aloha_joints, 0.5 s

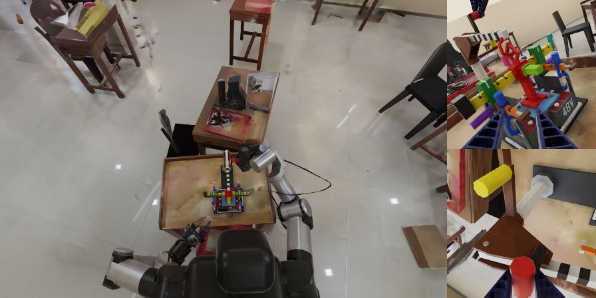R joints -71 -29 18 -75 -52 88 32, 570 -56 299, 43 31 -85, -89 0 -45, 21. L joints -29 68 -98 -109 -110 65 -36, 285 119 169, 70 -71 5, -65 -66 -38, 32. Camera 51 19 1338, 50 -1 -87, -4 -100 -2
[-0.510, 1.194, -1.711, -1.897, -1.921, 1.130, -0.632, 0.31, -1.248, -0.509, 0.314, -1.317, -0.903, 1.534, 0.554, 0.21]

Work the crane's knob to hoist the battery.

[-0.510, 1.194, -1.711, -1.897, -1.921, 1.130, -0.632, 0.32, -1.221, -0.517, 0.313, -1.375, -0.902, 1.552, 0.581, 0.18]
